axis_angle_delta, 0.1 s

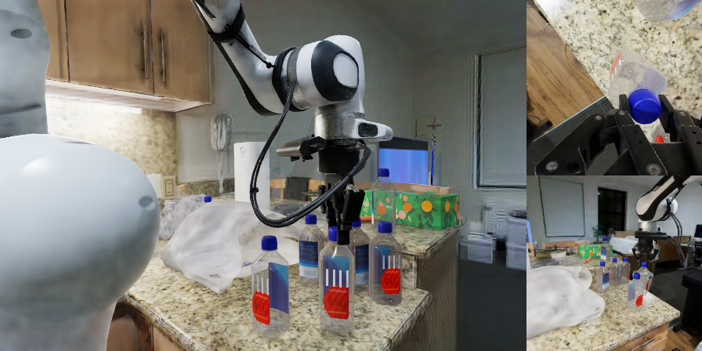R 444 -69 71, -3 0 -100, 67 74 -2, 31. Camera -57 -275 209, 80 60 -5, 60 -80 -2

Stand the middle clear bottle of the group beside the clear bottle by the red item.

position: -3.9 0.6 0.0; rotation: 0.02 -0.22 -0.98 9.1; gripper: 0.0
